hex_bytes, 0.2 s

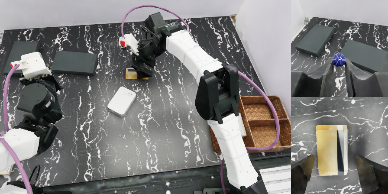R 10 674 483, -63 78 1, 1 -1 100, 72. L -291 537 365, -39 2 92, 92 1 39, 19. Camera 708, 5 89 46, 100 -6 0

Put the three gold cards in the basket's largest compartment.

7D47FD82A80A7F780832D800800800800800800FFF
